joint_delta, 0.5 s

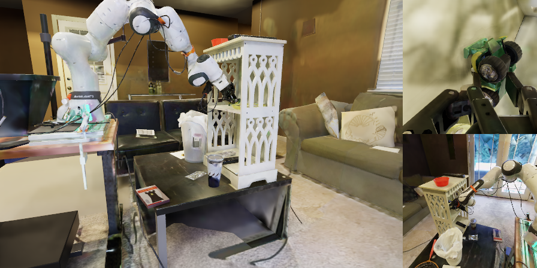R joints -39 55 45 -106 5 191 28, 790 29 441, 70 32 -64, 51 41 76, 29. Camera 184 -1166 517, 31 93 -21, 95 -32 0

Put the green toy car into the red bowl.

R454473530429499518495471
